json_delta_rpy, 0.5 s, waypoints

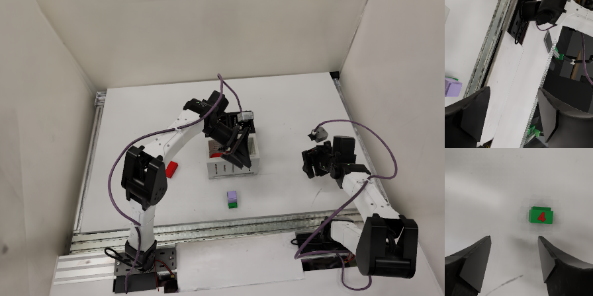R 265 -306 73, 67 21 -71, 33 -94 2, 58. L 228 -44 206, -41 -75 -51, -45 -32 84, 62. Camera -184 49 966, 53 -3 -85, -10 -100 -2

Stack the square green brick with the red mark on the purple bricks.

{"right": {"position": {"x": 32.2, "y": -18.6, "z": 3.0}, "rotation": {"roll": 3.8, "pitch": -7.9, "yaw": -2.6}, "grip": 0.69}, "left": {"position": {"x": -1.7, "y": -0.1, "z": 0.5}, "rotation": {"roll": 0.2, "pitch": 0.4, "yaw": -0.1}, "grip": 0.74}}
